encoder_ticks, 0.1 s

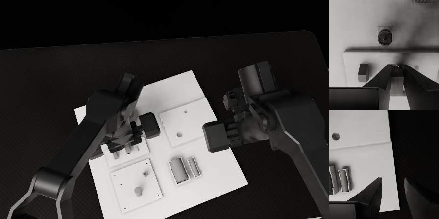R joints 12 101 91 -66 0 0, 372 -173 156, 25 5 -97, 20 -98 0, 23. L joints -20 124 99 -65 0 -39, 388 104 42, 1 0 -100, 32 -95 0, 9. Camera 152 4 779, 42 -1 -91, -3 -100 0
2181,3193,3081,1302,2047,2047,23,1815,3457,3173,1311,2050,1599,9

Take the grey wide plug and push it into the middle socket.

2183,3195,3081,1304,2045,2047,25,1815,3457,3173,1311,2050,1599,2
